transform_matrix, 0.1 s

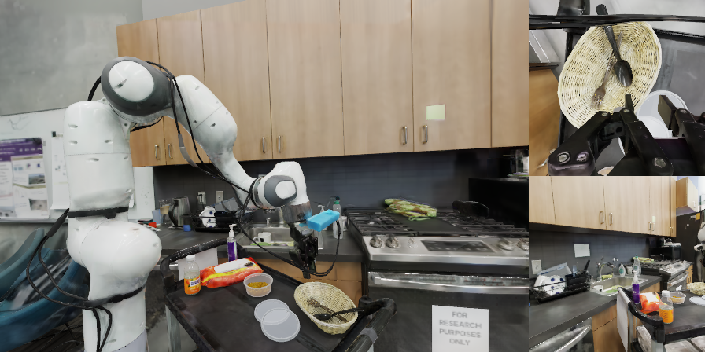R 424 -261 168, 3 -17 -98, -100 8 -4, 36. Camera -176 -538 495, 81 58 -4, 58 -81 -5
matrix: -0.084 -0.996 0.027 0.424 -0.982 0.078 -0.175 -0.261 0.172 -0.041 -0.984 0.168; gripper: 0.036

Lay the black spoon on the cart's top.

matrix: 0.080 -0.996 0.035 0.445 -0.982 -0.085 -0.170 -0.301 0.173 -0.021 -0.985 0.140
